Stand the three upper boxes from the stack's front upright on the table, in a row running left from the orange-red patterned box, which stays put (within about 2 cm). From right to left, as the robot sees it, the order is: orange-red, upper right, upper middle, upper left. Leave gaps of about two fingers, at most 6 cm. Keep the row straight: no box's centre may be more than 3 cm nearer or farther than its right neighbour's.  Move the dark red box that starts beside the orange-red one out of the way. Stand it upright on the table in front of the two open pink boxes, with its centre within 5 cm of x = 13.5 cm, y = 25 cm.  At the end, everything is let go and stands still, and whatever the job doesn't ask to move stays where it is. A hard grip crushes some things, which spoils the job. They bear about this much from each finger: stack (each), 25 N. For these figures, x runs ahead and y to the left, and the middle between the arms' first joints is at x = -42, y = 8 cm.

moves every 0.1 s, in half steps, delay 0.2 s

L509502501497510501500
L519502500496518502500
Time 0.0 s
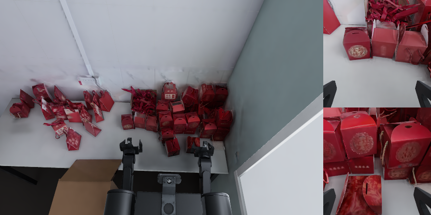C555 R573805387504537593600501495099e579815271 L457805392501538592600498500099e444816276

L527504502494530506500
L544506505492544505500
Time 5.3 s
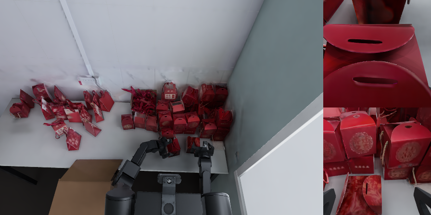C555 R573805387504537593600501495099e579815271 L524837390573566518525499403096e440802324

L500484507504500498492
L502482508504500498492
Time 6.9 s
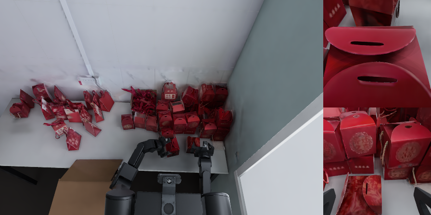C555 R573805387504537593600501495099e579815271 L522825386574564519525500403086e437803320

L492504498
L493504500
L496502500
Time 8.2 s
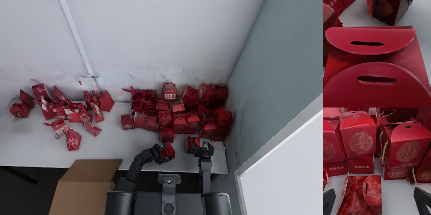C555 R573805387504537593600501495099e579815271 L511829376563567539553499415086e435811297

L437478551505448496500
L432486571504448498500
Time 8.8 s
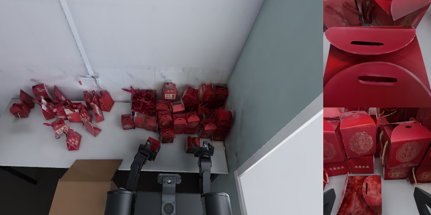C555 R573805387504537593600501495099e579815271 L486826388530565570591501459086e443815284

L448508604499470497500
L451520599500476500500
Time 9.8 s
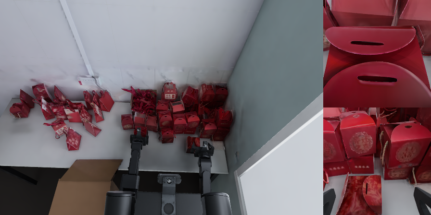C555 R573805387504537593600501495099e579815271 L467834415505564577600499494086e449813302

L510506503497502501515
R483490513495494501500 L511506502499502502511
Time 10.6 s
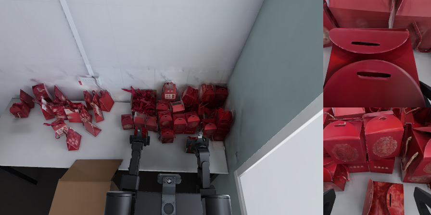C555 R560798397487553584599507512099e580814291 L468833412505565575600500494099e448813300

R433508577489488503500 L472410460
R445548553489494503500 L458400473507500500500
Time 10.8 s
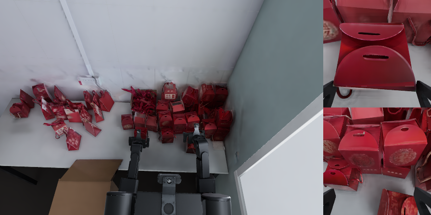C555 R553792405477560577597510521099e579810305 L467829406505566575600500493099e446814297

R459554545492498502500 L452404476507498500500
R475534530e498492520 L459426483506498501500
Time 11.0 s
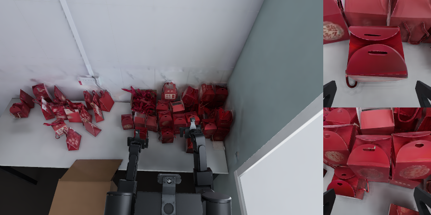C555 R547793411474561575596512524099e577808312 L465821403506567574600499492099e444814295

R483516518e504492516 L472442488506498501500
R490504508 L485466494
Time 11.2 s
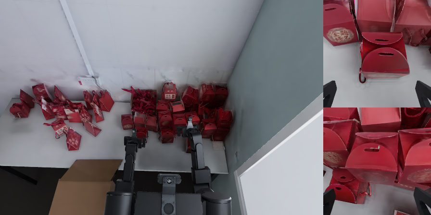C555 R544798415474563573596513524099e575808314 L461814400506566575600499493099e441813295

R500504504 L491478499
R501500505 L493488500
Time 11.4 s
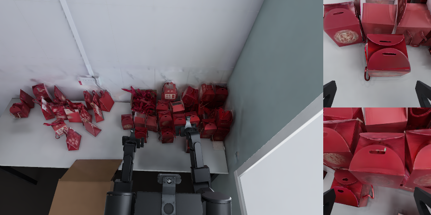C555 R542799416473563573596513525099e575807315 L460810399506566575600500493099e439813295

R500500504 L493488500
R500500504 L493488500
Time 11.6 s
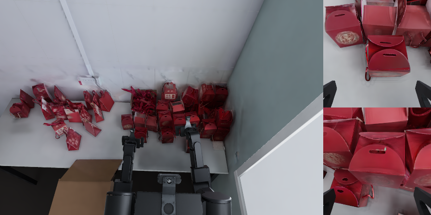C555 R542799416473563573596513525099e575807315 L459810399506566575600500493099e439813294

L493488500
L496490500
L497494501
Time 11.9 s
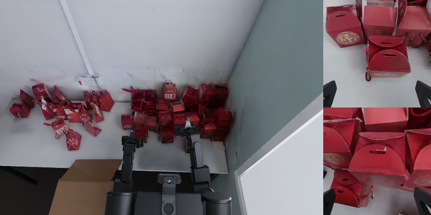C555 R542799416473563573596513525099e575807315 L459809399505566575600500493099e439813294

hold
hold
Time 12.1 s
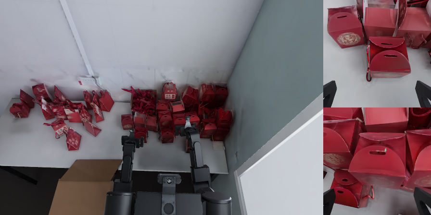C555 R542799417473563573596513525099e575807316 L459809399505565576600500493099e439813294

hold
R503506514
R504512528501498498500
R505520531
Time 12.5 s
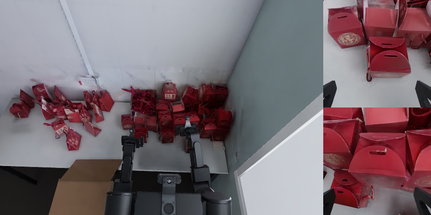C555 R542799417473563573596513525099e575807316 L459809399505565576600500493099e439813294

R504524525
R484522511
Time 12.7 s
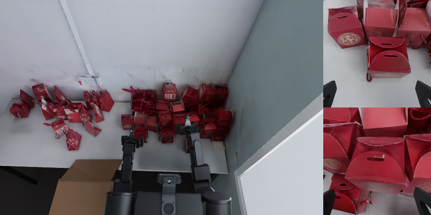C555 R542800420473562573596513525099e575806318 L459809399505565576600500493099e439813294

R467514504
R467506501
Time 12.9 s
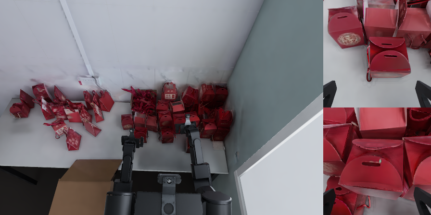C555 R542802422473563573596512525099e576805319 L459808399505565576600500493099e439813294

R468504502
R478508510
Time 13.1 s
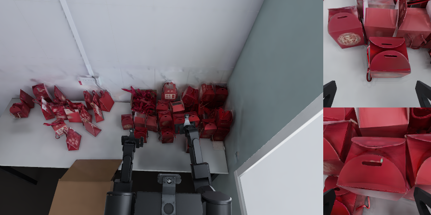C555 R541803423474564573596511525099e575805319 L459808399505565576600500493099e439813294

R486514515
R485516517e501492514
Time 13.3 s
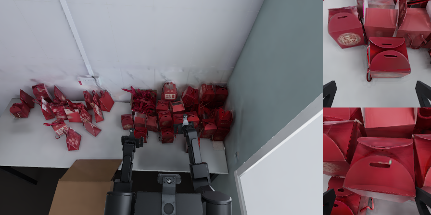C555 R539804423473563573596511525099e574805320 L459808399505565576600500493099e439813294

R484516516498502499500e501492514
R485516514499504495500
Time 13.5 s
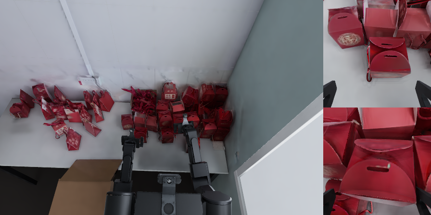C555 R539805425474563573596512525099e574804321 L459808399505565576600500493099e439813294

R487516513500508493500
R488516512500510493500
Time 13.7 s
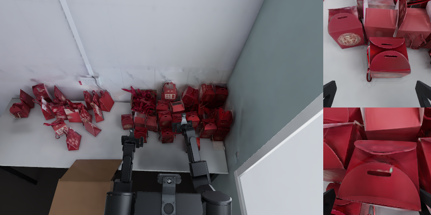C555 R537806427475563573597511524099e574803322 L459808399505565576600500493099e439813294

R479514511500510493500
R484512511501510491500
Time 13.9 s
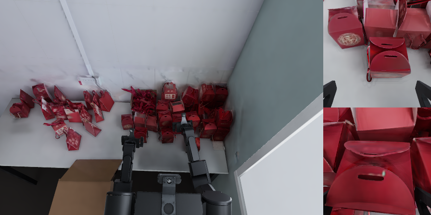C555 R539808429481564575598507519099e573803323 L459808399505565576600500493099e439813294

R490508508501510491500e490492513
R492504505500506496495e499494509
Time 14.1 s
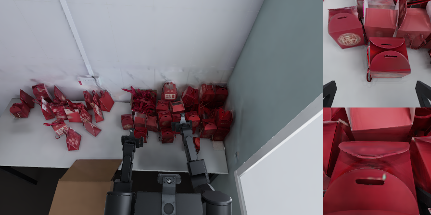C555 R539809430487564575599503515099e572803324 L459808399505565576600500493099e439813294

R490500501500500496495
R498500499500500500492
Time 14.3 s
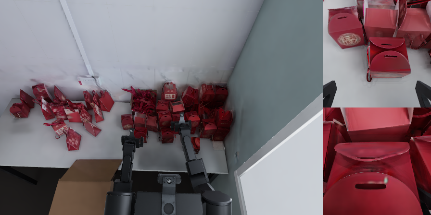C555 R538810431491564576599501511098e571802325 L459808399505565576600500493099e439813294

R496500500500500500492
R497500498500500500492
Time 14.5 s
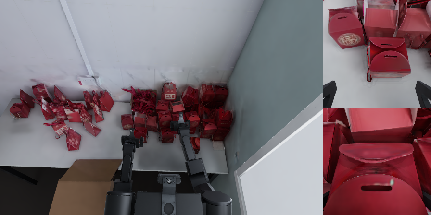C555 R537810431492564576599500511093e571802326 L459808399505565576600500493099e439813294

R497500498500498500492
R497500498500500500495
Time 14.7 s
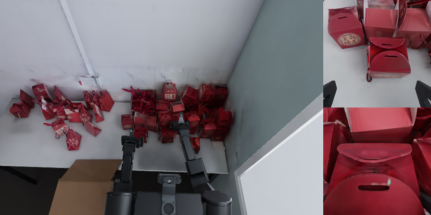C555 R537810431492564576599500511088e571802326 L459808399505565576600500493099e439813294

R498500499500500500495
R497482493500500500506
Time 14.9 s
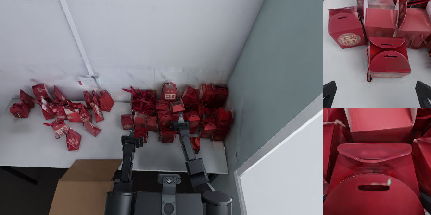C555 R537810431492564576599500511088e571802326 L459808399505565576600500493099e439813294

R502464489
R503444476
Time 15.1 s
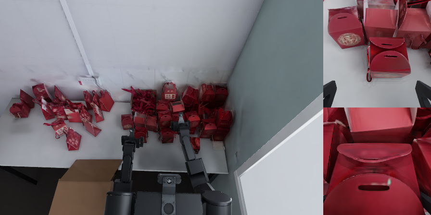C555 R537810431492565576599500511088e571802326 L459808399505565576600500493099e439813294

R506428466506498501500
R507436465508498502500
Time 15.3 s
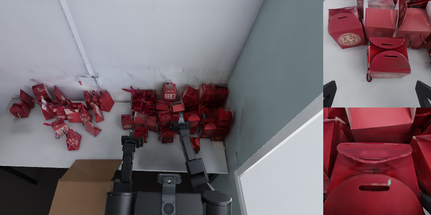C555 R538808429492567574599500511088e571802326 L459808399505565576600500493099e439813294

R513458466507500500500
R512484477e521504489
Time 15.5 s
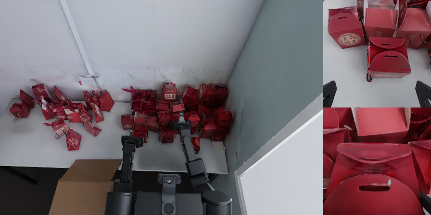C555 R537801426491566575599501511088e571802325 L459808399505565576600500493099e439813294

R507492488e517500494
R506494494
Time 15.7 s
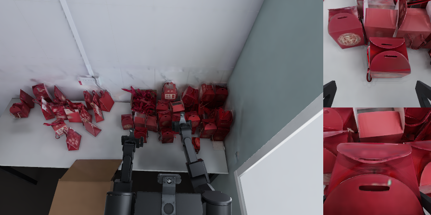C555 R538798424491565576599501511088e572802324 L459808399505565576600500493099e439813294

R502492497
R502492497
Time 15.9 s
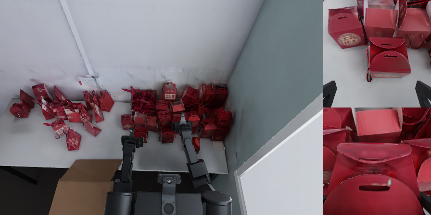C555 R539798423492565576599500511088e574802324 L459808399505565576600500493099e439813294

R502492497
R502496497
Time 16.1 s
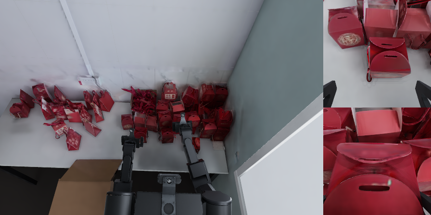C555 R539798423492565576599500511088e574802324 L459808399505565576600500493099e439813294

hold
hold
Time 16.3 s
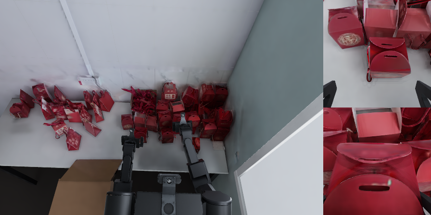C555 R539797423492564576599500511088e574802324 L459808399505565576600500493099e439813294

hold
hold
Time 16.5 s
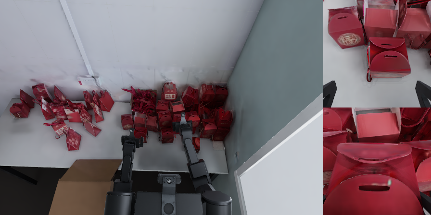C555 R539797423492564576599500511088e574802324 L459808399505565576600500493099e439813294

hold
hold
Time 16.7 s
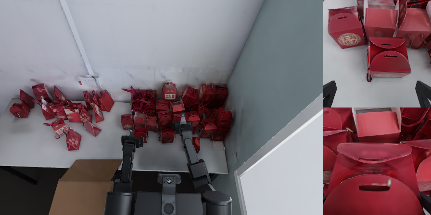C555 R539797422492564576599500511088e574803323 L459808399505565576600500493099e439813294

R499500478
R499500455
R497500419
R497496398
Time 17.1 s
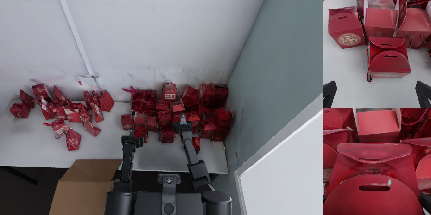C555 R539797420491564576599500511088e575804322 L459808399505565576600500493099e439813294

R468492397503502502500
R441490407503504502500
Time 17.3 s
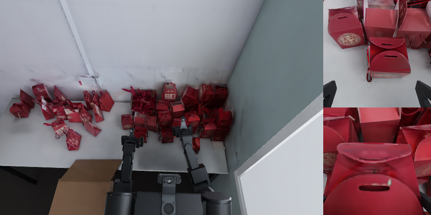C555 R539799411492565575599500511088e575807316 L459808399505565576600500493099e439813294

R394492435504504505500
R365494457503506507500
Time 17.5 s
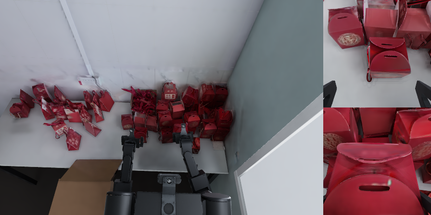C555 R539799401496565576600498507088e574810308 L459808399505565576600500493099e439813294

R354504472499506506500e390500505
R363522477495508504500e403492507
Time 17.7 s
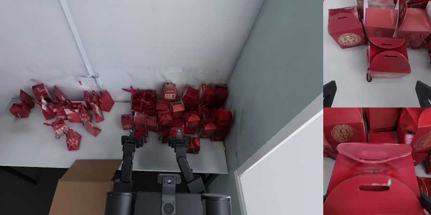C555 R529798395499564577600498503088e566812305 L459808399505565576600500493099e439813294

R392554482495504497500
R413576486496502500500
